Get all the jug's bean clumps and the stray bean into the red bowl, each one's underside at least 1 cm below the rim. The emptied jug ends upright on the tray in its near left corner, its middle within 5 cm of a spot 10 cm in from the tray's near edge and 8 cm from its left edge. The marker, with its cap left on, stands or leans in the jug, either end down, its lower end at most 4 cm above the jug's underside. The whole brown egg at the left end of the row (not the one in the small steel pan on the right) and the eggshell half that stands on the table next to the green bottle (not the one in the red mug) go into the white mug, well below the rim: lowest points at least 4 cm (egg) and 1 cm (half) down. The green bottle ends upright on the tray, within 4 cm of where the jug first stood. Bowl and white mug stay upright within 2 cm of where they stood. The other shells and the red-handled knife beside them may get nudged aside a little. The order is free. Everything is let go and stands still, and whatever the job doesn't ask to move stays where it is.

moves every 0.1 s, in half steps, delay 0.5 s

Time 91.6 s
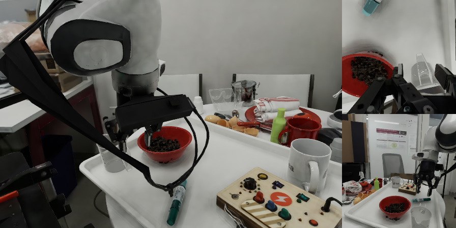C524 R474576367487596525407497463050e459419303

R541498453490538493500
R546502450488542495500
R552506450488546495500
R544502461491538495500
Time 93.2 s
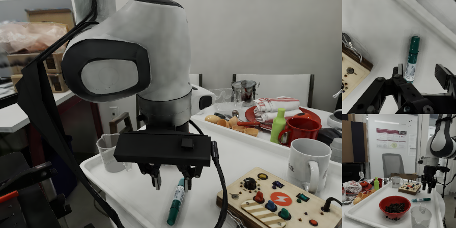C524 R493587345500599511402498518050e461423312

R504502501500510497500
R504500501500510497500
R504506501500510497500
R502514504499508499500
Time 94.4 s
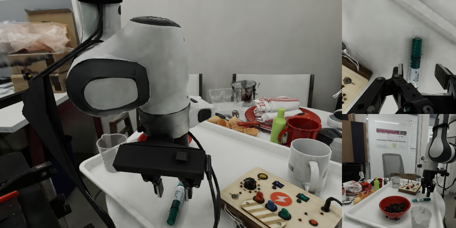C524 R494592345502599510403499524050e464428316

hold
hold
hold
hold
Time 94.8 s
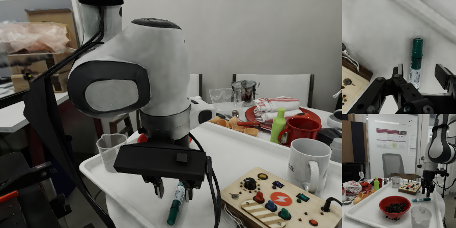C524 R494593345502599510403500525050e465428316

hold
R499512501
R499522504
R499526504
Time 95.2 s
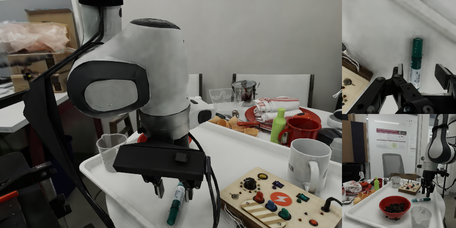C524 R494593345502600510403500525050e465429316

R500528506
R500526506
R502524504
R502522504
R502522504
R502520504
R502514504
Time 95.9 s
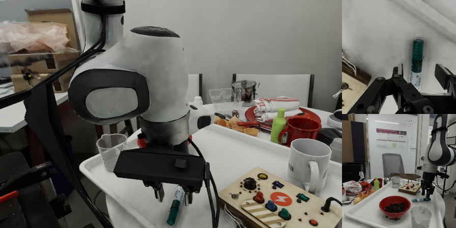C524 R494596346502600509403500525050e467431317

R503508503
R501502501
hold
R501498501501496499460
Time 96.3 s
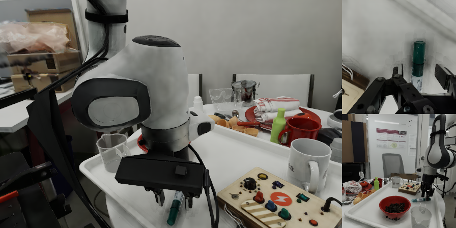C524 R494599346502600509403500526050e469434318

R500500503501496499460
R499500501500496500460
R497500500501496501463
R497500500501496501472
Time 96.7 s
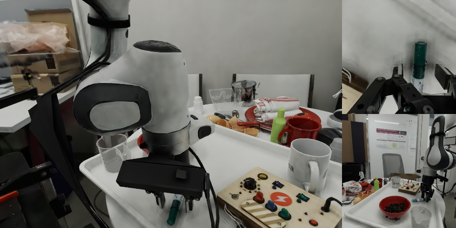C524 R494601346502600509403500526050e470436319

R499500499500498500478
R499500499500498500478
R500500497500500500478
hold
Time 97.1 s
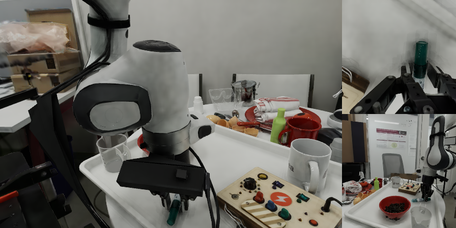C524 R494600346503600510403500525022e470436319

hold
hold
hold
hold
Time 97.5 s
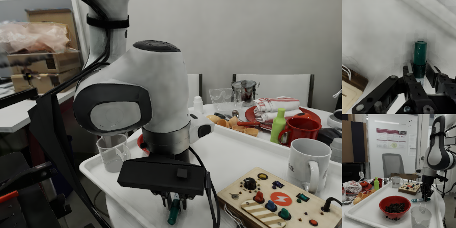C524 R494600347503599510403500524022e469435319

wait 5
R497474497496504504490
R497450497493506507490
R489420503484514515490
R479392516477522522490
R458378546471528525490
R439374575470532527490
R421384588471534528490
R414398584470532529490
R415408574469532531490
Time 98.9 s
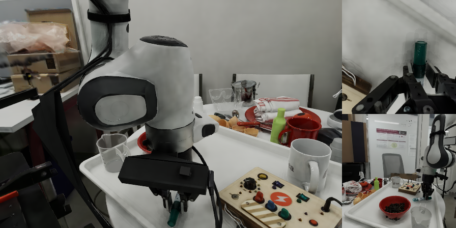C524 R494597342497600502404496529022e462430322

R419414570466532531490
R419414572466532531490
R420416578466532528490
R420420578469530528490
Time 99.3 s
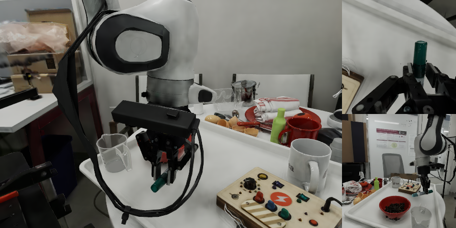C524 R485581353482598488411489544022e445420330

R421426577470528527490
R432440571475522524490
R429446574477524525490
R424450579477526528490
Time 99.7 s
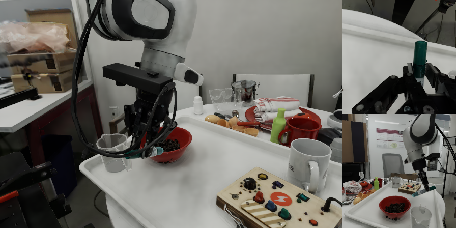C524 R472569362463589475423486562022e438417331

R429458574480522525490
R425458581478524526490
R420454584476526529490
R431462575481522526490
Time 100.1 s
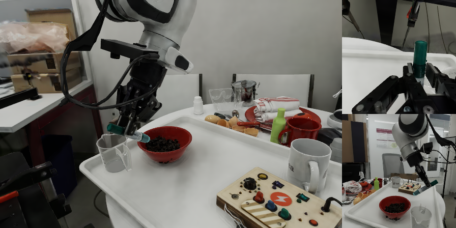C524 R465561367453582468431488572022e437418333

R432466579480524528490
R427468582474526531490
R436494575472528534490
R450522568473528535490
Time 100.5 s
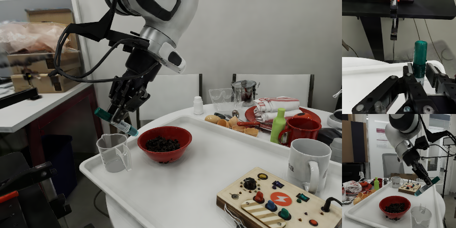C524 R456556373441572465442491581022e438421337

R470556556480524531490
R482572549485520525490
R486558544492514520490
R485546546496510516490
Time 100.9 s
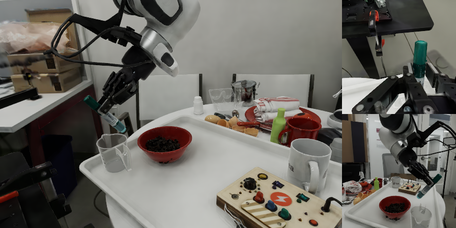C524 R448554380428559464454498589022e441428343

R482534549501506514490
R481524550503504511490
R481514550503504511490
R481510547505506510490
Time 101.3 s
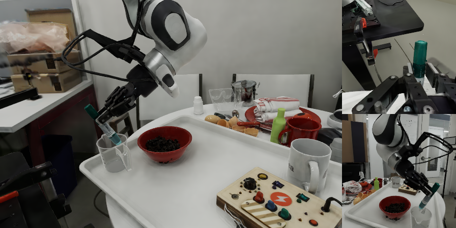C524 R448565381421551465461502592022e446438348

R481508545505506510490
R482506543505506510490
R482506543506506508490
R481506545506506508490
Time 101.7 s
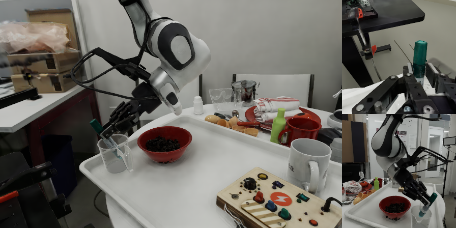C524 R448572382421549465461504592022e449446352

R481506545506506508490
R481506545506506508490
R479502543507506507490
R479496543507506507490
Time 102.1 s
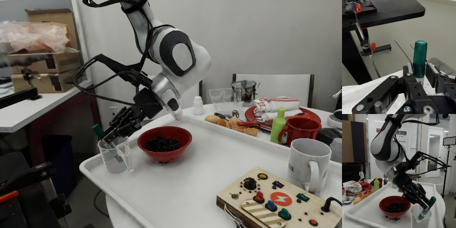C524 R449576382420549464461504592022e450449353

R478492545507506507490
R479488546507506507514
R478488545507506507511
R479488543507506507511
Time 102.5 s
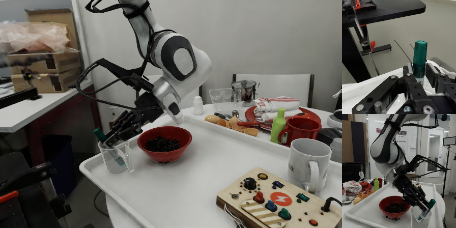C524 R449578382420548464461504592022e451451354

R482490535506504505505
R489492520503502506500
R495496509
R497496500
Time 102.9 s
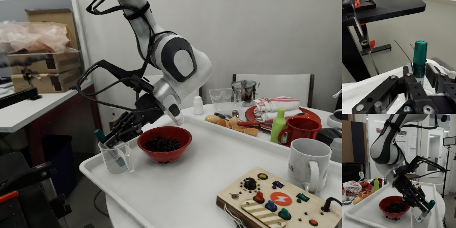C524 R448578384419548466462503593030e451452354

R500498497
R500498497
hold
hold
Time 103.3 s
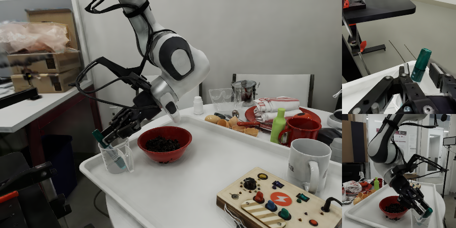C524 R447577388418548468463500593033e451452354

hold
hold
hold
hold
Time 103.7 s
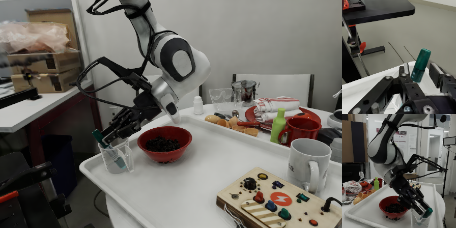C524 R447577387417546468464500593033e451453354

R519488506
R537476513
R546470515501498496500
R551468512502498491500
R567480510506496481500
R581488507507496474500
R575492504507494474500
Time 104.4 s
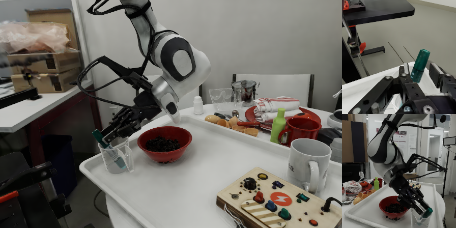C524 R447576389417546468464499593033e452453354

R585498505512494470500
R591504508511492467500
R601508509514492464500
R578504504512492473500
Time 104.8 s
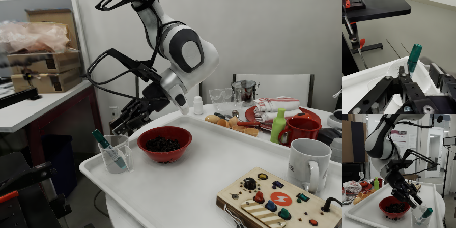C524 R457573393420552471464498593033e453452353

R581504504513492471500
R587506507514490470500
R599508507516490468500
R579502505513490474500
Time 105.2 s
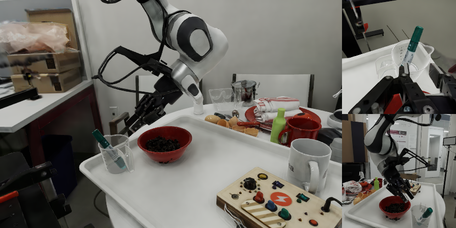C524 R468574395427562473464498593033e453451352

R582502505513490474500
R589504506513490471500
R599506510514488467500
R579502505512490473500
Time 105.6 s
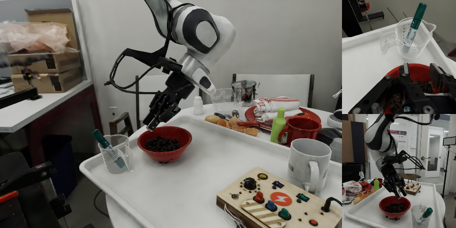C524 R480575398436574477463497593033e454450351

R582502508512490473495
R590504509513490471495
R601506512516488468500
R581504507512488475500
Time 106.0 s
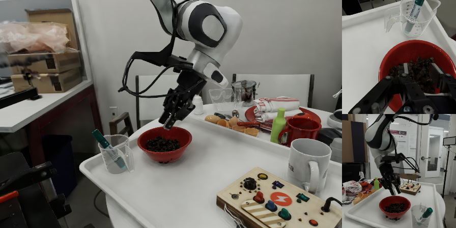C524 R491576400444581481462496592033e454450350

R584506507512488473500
R591510511512488470500
R602514513513488466500
R582512508509488473500
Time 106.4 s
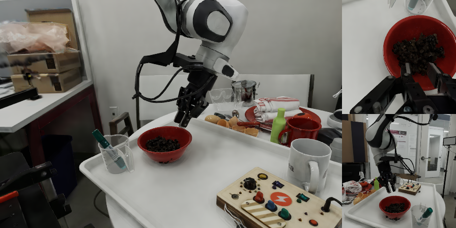C524 R502577403455588486461495592028e455450350

R587514509509488473500
R594514513510488471500
R607516517511488467500
R585514511509488473500
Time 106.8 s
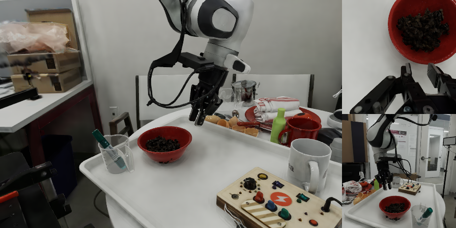C524 R515578405467594492459493591028e456450349

R587514512509488473500
R593514515510488468500
R605514519513488466500
R584512512509488473500
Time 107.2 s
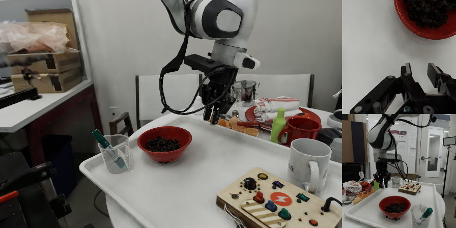C524 R525579408477597497457493590028e457452349

R587512515509488473500
R594512519509488470500
R601512523511488467500
R579512518507488474500
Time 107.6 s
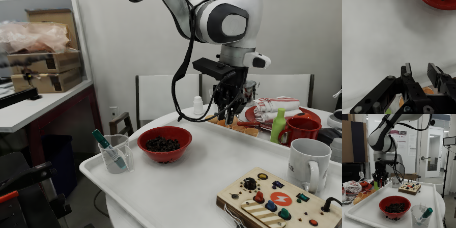C524 R536581410489599503456493589028e459455349

R573512516507488474500
R567512519507488474500
R566510520507488474500
R550506516505490480500
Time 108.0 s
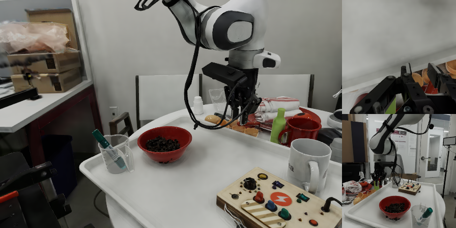C524 R548582412501600508454493589028e461459349

R536514514504490484496
R527518512504490487500
R522520512502490489500
R519520509502490489500
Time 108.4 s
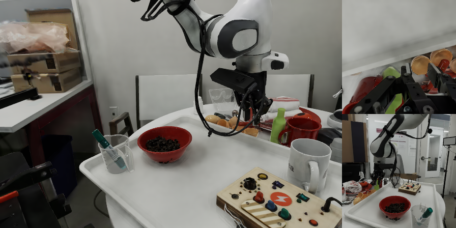C524 R556584413510599512453494588028e463463349

R519518509502490489500
R516510509501490490500
R514504508501490490500
R514498508502490491500
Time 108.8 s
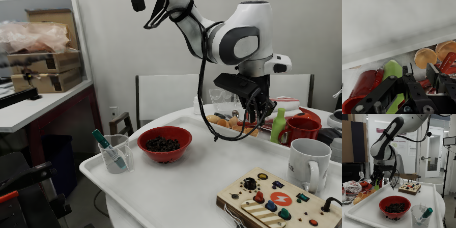C524 R559587414514598514453494588024e464467349

R514496508501490493500
R512502508501490493500
R512508508501490493500
R510512507500492494500
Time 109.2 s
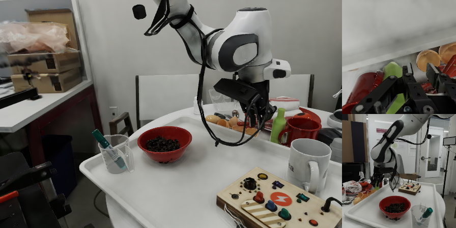C524 R560589414515598514452495588024e464469349

R510510504500492494500
R510506504500492494500
R510502504500494494500
R509500505500494494500
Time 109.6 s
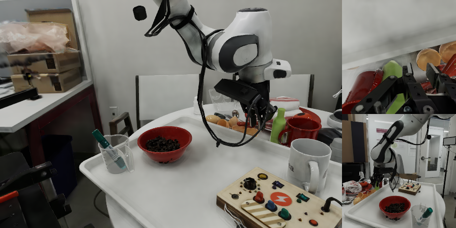C524 R560590415515598515451495587024e465470349

R509498505500494494500
R509498505500494494500
R506500503500494494500
R504500501
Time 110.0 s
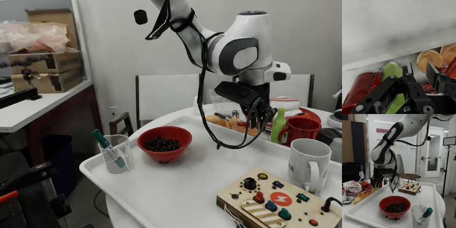C524 R560591415515598515451495587024e465471349

hold
hold
hold
hold
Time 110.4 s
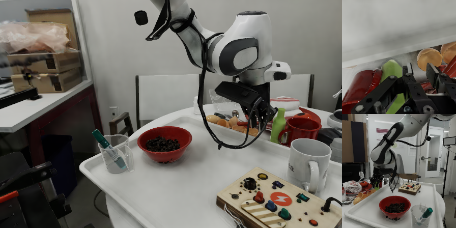C524 R561591416517597515449495586024e465471349

hold
hold
R497508500
R496514502497500503500
